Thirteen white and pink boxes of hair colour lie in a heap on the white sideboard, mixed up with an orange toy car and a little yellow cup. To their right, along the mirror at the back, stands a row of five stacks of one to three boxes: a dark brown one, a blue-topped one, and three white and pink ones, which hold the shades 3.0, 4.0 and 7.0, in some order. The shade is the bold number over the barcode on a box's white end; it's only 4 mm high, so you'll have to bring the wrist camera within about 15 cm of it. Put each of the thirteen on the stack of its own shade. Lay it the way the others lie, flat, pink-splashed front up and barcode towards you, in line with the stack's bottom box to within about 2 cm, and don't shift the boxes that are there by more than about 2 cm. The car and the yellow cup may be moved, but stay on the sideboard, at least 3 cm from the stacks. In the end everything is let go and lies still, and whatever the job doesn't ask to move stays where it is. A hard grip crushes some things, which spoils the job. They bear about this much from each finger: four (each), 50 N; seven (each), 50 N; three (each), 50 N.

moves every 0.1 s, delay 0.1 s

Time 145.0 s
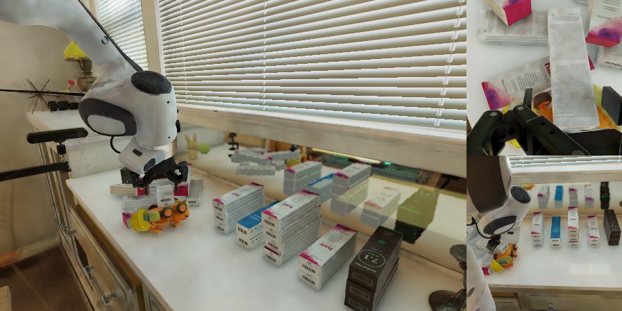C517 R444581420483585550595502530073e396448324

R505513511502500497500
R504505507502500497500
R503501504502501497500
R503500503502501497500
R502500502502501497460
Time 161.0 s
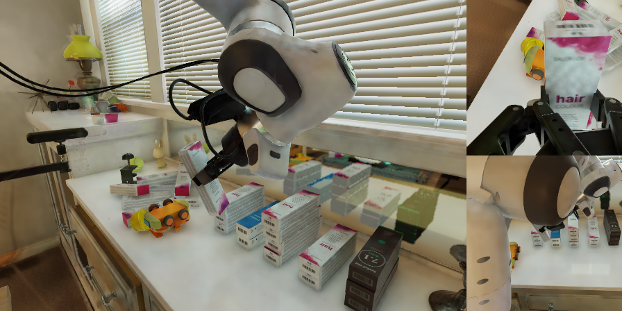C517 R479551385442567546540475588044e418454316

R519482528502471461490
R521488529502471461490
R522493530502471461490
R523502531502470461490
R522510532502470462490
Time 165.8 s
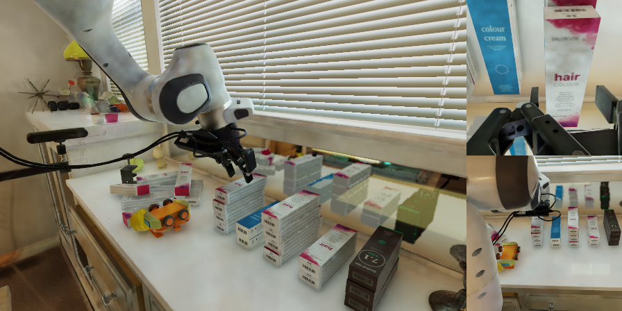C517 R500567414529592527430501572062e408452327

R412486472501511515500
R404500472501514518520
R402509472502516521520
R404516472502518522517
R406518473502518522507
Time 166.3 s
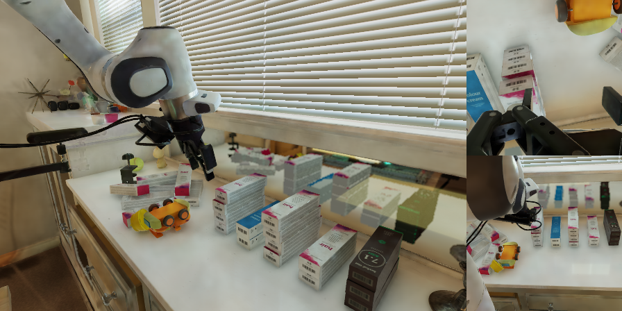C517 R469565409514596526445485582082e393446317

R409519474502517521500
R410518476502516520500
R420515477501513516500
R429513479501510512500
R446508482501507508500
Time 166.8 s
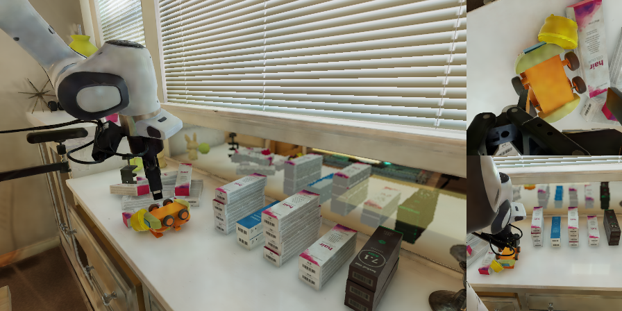C517 R441573404497596527466474590081e384444312

R460504485501505505500
R476500488501503503500
R485499491
R490498492
R492499494
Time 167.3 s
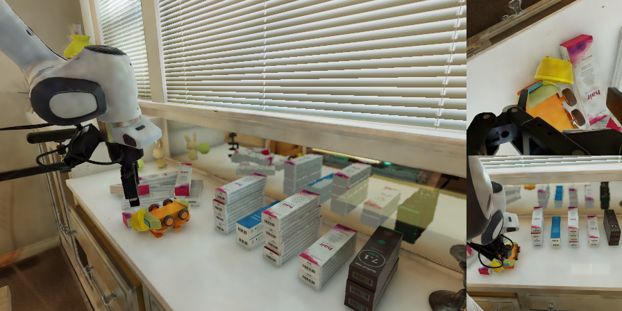C517 R433574402494596527470473591081e380443309

R492499494
R492499494
R493499494
R495498496
R498498497
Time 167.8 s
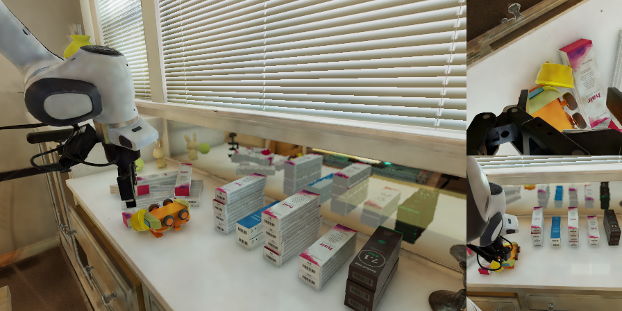C517 R431574401493596528472472592081e379443307

hold
hold
R502501500
R502502500
R501502500
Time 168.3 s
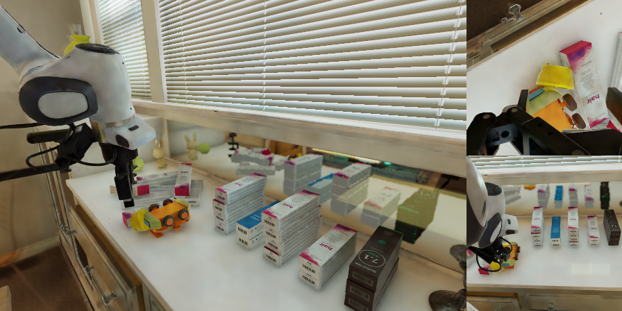C517 R431573400494596528471471591081e377443306

R501502501
hold
hold
hold
hold
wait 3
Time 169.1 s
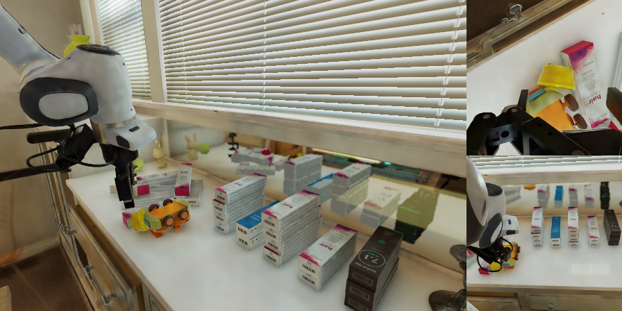C517 R431574400494596528471472591081e378443307

R501499502
R501498502
R501499502
R500499501
hold
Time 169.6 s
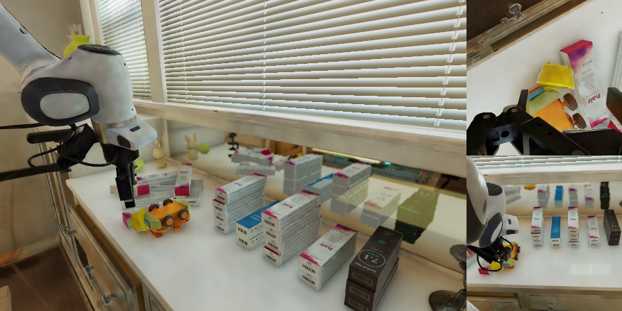C517 R431574400494596528471471591081e379443308

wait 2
R499507501
R499514504501499500500
R498531509502498499500
R498545514503498498500
R498550515502498498500
R498549513
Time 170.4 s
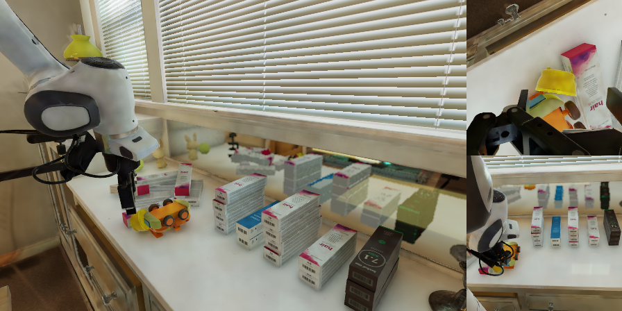C517 R429583402492595530470469590081e383444313

R501538511
R503527510
R504515508501501497500
R503506506501501497500
R502501504501501496500
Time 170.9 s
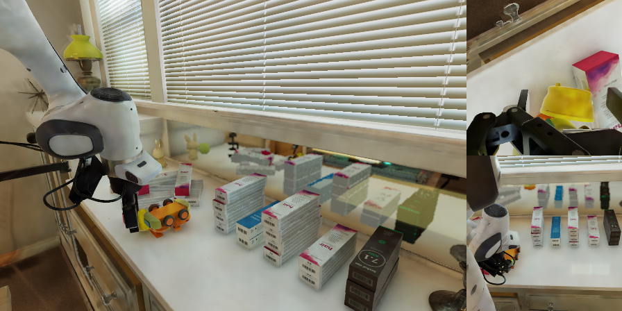C517 R429593404491595529470469590081e391447324

R502499503501500496500
R502499502501500496460
R501500501501501497460
R501500500501501498460
R500501498500500498460
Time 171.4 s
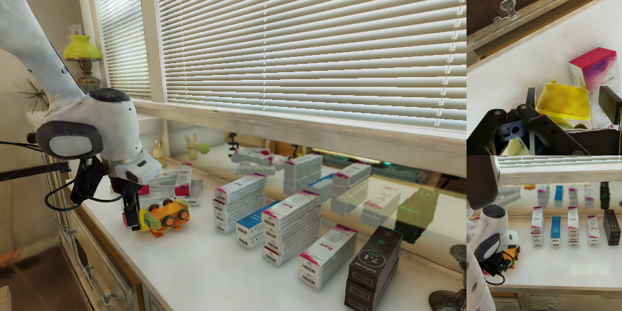C517 R429593406493595531469469590058e391447325

R501501497500500499460
R500501497499500499460
R500501496499500500460
R500501496499500500460
R500501496
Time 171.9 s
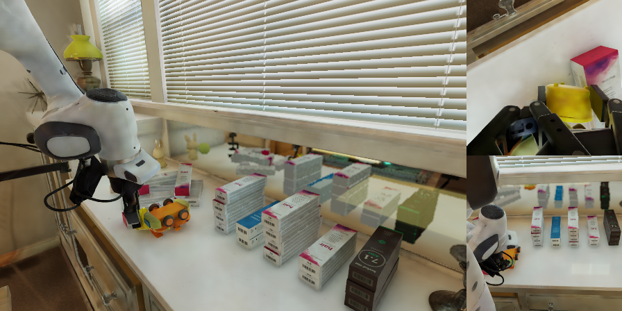C517 R429593406494595531469469590049e391447324

R500501496
R500501496
R500501496
R500501496
R500501496
R500501496
R500501496
R500497496
R500493496
R500481496
R500469497
R506451489499498501490
R514436480498496502490
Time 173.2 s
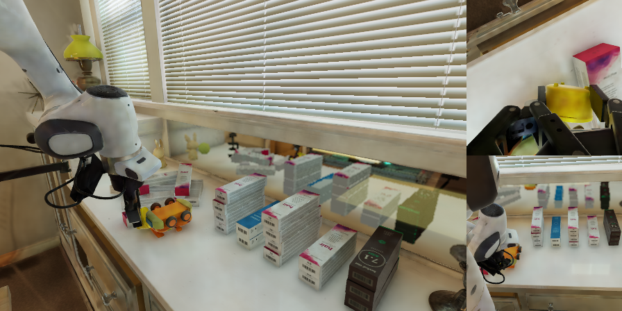C517 R431589405494595529467471590049e389446320

R528433462495492502490
R540435448493489502490
R548443439490486502490
R552452437488482503490
R554461437486478503490
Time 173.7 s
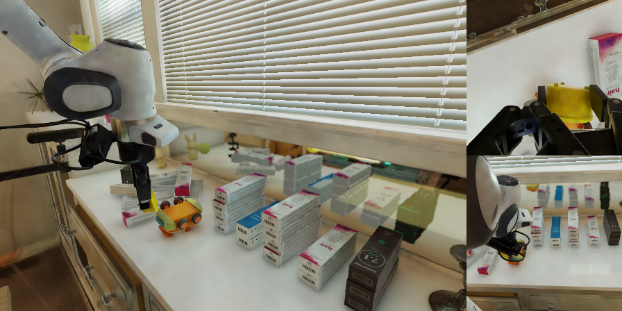C517 R444570388489598519455478586049e382443307

R556467439484476503490
R557473440482474504490
R559477440481472504490
R561484441480471505490
R563488440479471505490
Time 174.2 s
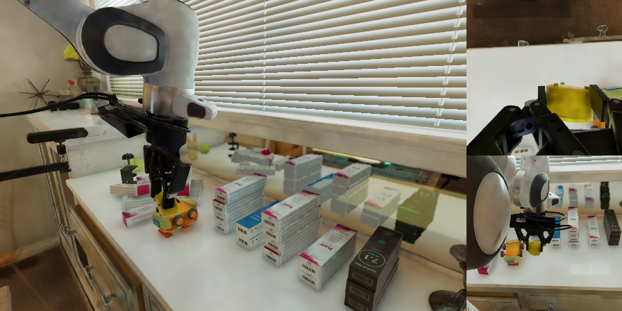C517 R464561363484599494429493570049e386444306

R564493440479470505490
R564496440479470505490
R564500439479471505490
R564503439479471505490
R564507439479472505490
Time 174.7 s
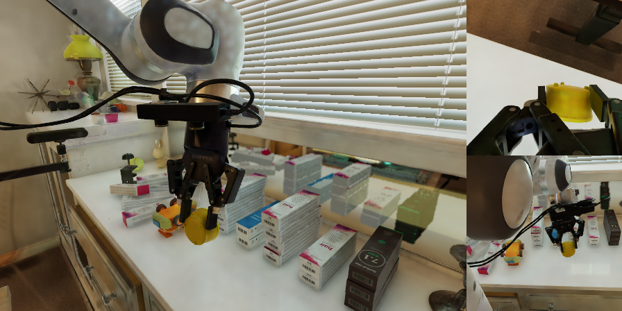C517 R485561339489593464408504538049e398446312

R564509439479472505490
R564513439480474505490
R565517440482475504490
R566521441484476504490
R567524442485478503490
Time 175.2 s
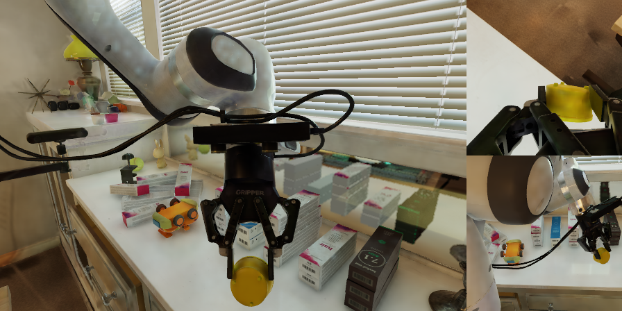C517 R506568316501581441400504504049e411451317

R567529445487481502490
R568533449488483502490
R562535461491487501490
R556537472494491501490
R544530486496495500490
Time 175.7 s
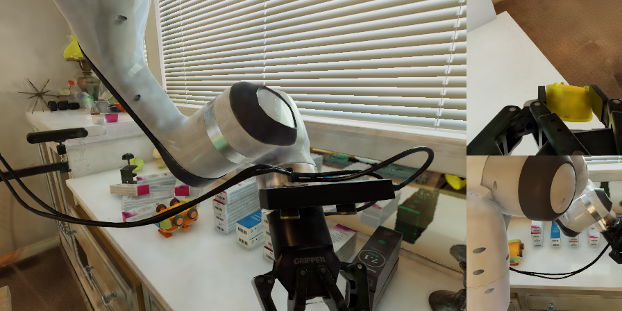C517 R524581297512573432401500483049e425459320

R535523496498497500490
R526511500
R520502501
R516497499
R513495499
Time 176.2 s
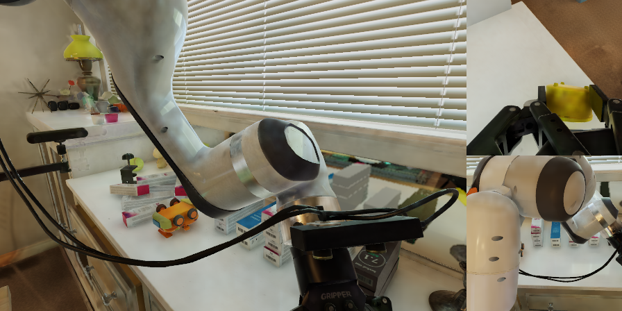C517 R531588297513571431402499481049e432466322

R510496498
R506498498
R502501499
hold
R498501501
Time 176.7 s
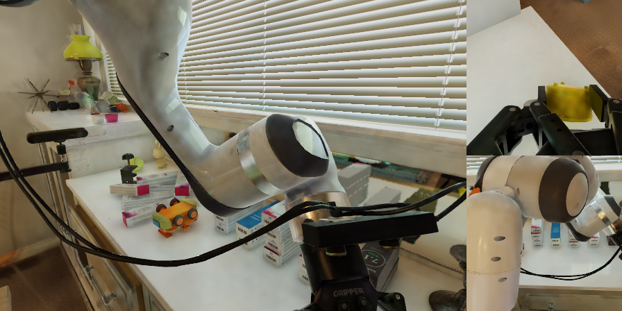C517 R534587296514572431402500480049e433466321

hold
hold
R499498499
R499498499
R499498499
R499498499
R499498499
R499499499
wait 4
R500499502496500501490
R501500504493501504490
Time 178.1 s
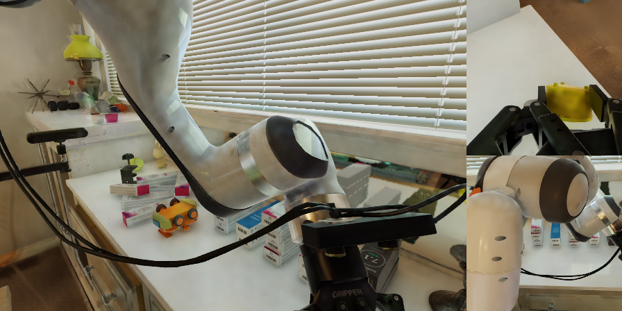C517 R533587296513571431402499480049e434468323

R503501508483501510490
R506504512475501515490
R510508516467500520490
R513512517463500524490
R516514516463500524490
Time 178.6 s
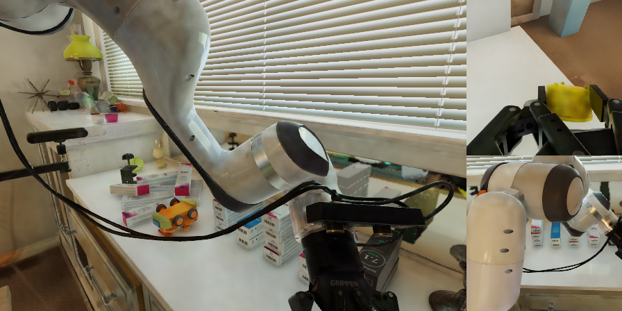C517 R531584298500548412404477487049e438475329

R518514514465500522490
R500500500500500500490
R500500500500500500490
R500502501
R500502502
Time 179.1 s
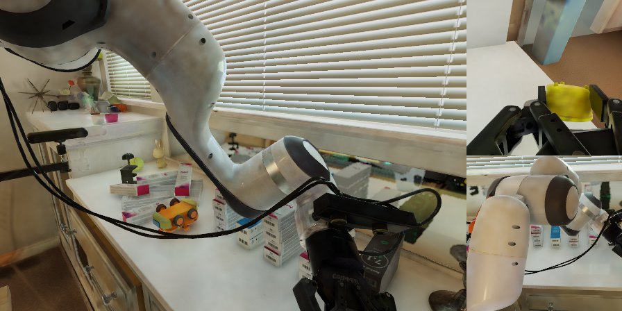C517 R532582299497538408405471491049e442484335

R500502503
R500498503
R500494503
R500485502
R500477502
R500468503500494500490
R500463504501489500490
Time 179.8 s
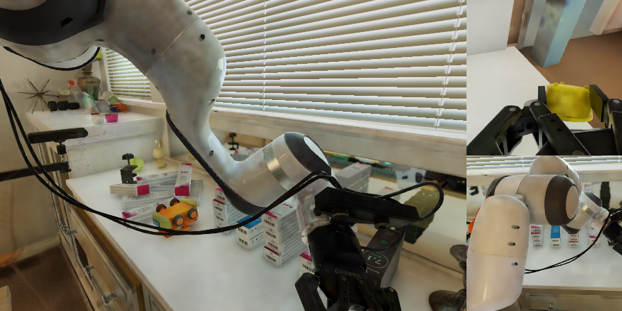C517 R534578299499537407404472490049e441481335

R499469506501479500490
R498479508502472499490
R495493508503466499490
R491503507503465499490
R488510505504465499490
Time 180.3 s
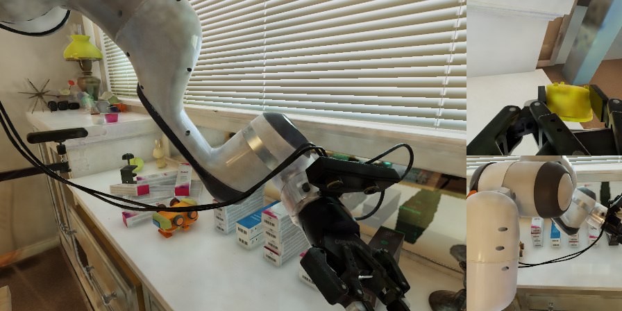C517 R540568302530534411411475461049e433471331

R486513503504466499490
R484515502504469499490
R484515502504471499490
R484520502504478500490
R485524503504485501490
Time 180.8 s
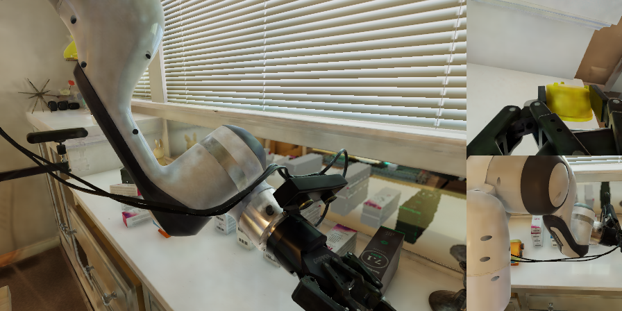C517 R541573303564531430433479429049e426462327

R486526503504492502490
R489525503503496502490
R492522502503498502490
R494521502503498502490
R495517502502498502490
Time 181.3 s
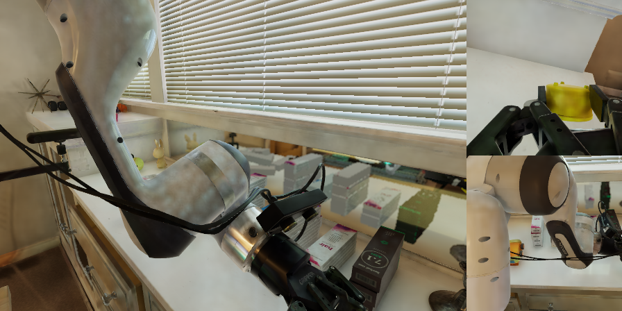C517 R538579303568532434437480425049e426462326

R496514502502499502490
R496511502502499502490
R497509502502499502490
R497508502502499502490
R497508502502499502490
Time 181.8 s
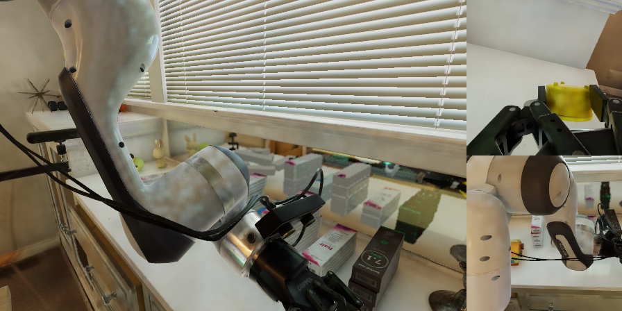C517 R538580303568533435437480425049e427463327

R497507501
R497505500
R498503499
R498501499
hold
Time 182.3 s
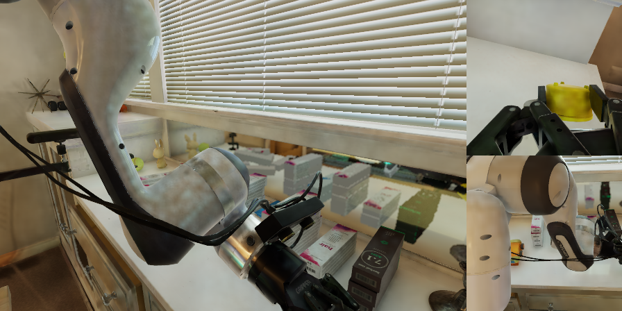C517 R538582303568535435438480424049e427463327

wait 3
R500503500
R500508500
R500514500
R500519500
R501519500
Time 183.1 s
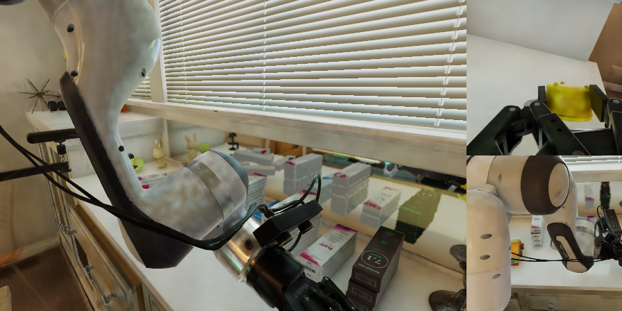C517 R537584303568535436438480424049e428464328

R502517501
R504511502
R506505503
R507502503
R507501503
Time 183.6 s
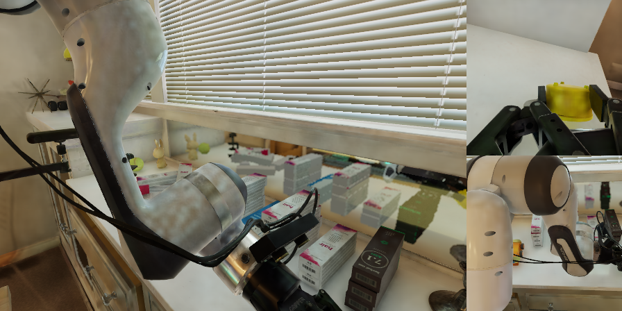C517 R536588303568535436438480424049e430466329

R506501503500500500522
R506501502500500500522
R505502502500500500522
R503502501500500500515
R499501503500501500506
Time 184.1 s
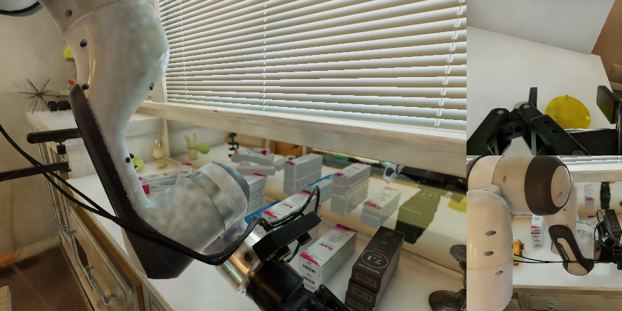C517 R537588303568535436438480424068e430467329

R494499505
R485493512
R477488518
R462480532500501504500
R449473543499501508500
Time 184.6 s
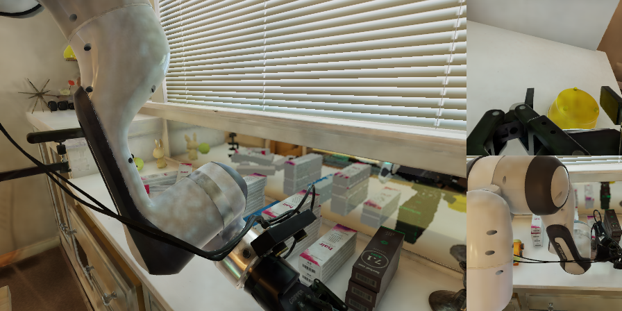C517 R536589308569536437439481423071e429466330

R439467553498499514500
R434464557497498519500
R433464557497496524500
R434465555497495527500
R435467552498493530500
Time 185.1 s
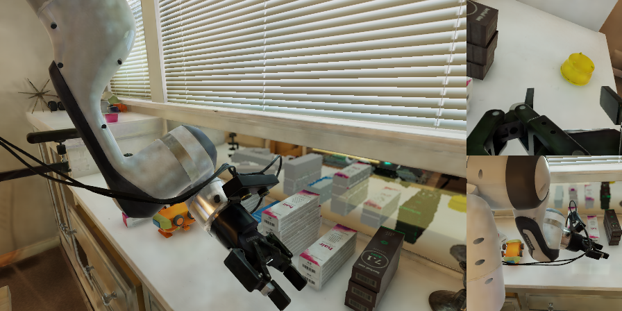C517 R517582336562551440449468420071e416457330

R436470551498492532500
R437474551499489534508
R438478552500488535508
R439482553501486536506
R442485555502484536500
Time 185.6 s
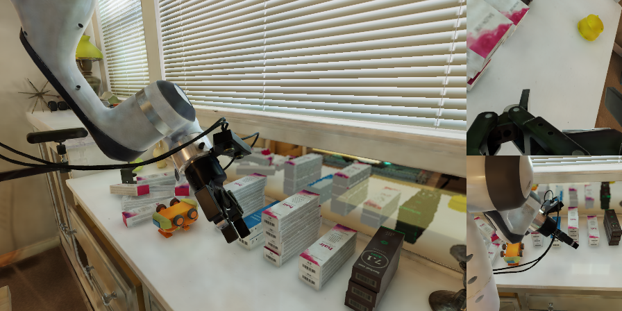C517 R499575357546572448474455415079e406451326

R443488556503483535500
R443491556504482535500
R442493557505481534500
R442495558506480534500
R442498560507480532500
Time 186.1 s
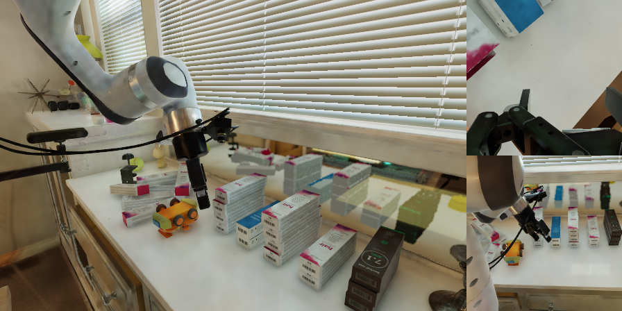C517 R477572384519591464516461410079e402450327

R442502562508480532500
R442506564508481530500
R442509565509481528500
R442510566509483525500
R442510566508484523500
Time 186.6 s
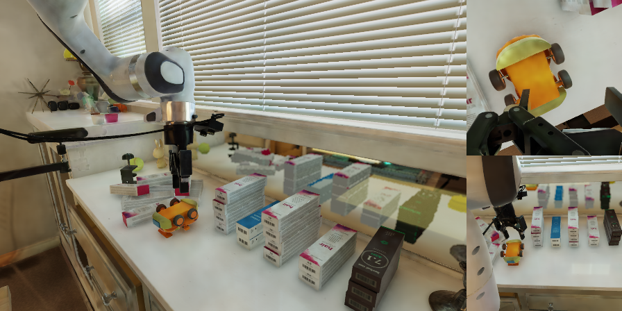C517 R460573406497597478545481413079e404452331

R447509559506487519500
R452507553505489516500
R463505539503492513500
R472503527501495510500
R481500514500496508500
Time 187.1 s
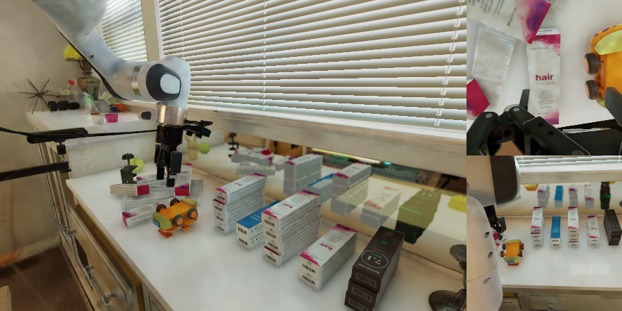C517 R444577428483598486558498419079e409458339

R486499505499497506500
R488497500499498505500
R488497498498498505500
R488496498498498505500
R487497498498498505500
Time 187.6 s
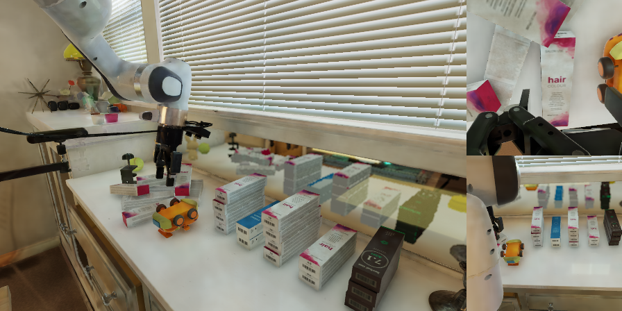C517 R443577430482597485559499419079e410459341

R490497499499499504500
R493499499
R497500499
hold
hold
